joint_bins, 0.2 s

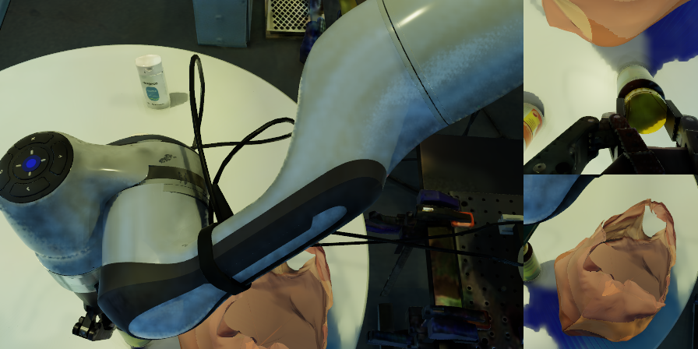R joints 16 35 -3 -91 1 123 28, 674 161 105, 0 0 -100, 25 97 0, 40. Camera 473 395 815, 4 -54 -84, -100 -7 0

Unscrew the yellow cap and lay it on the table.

128 122 128 131 128 120 128 0
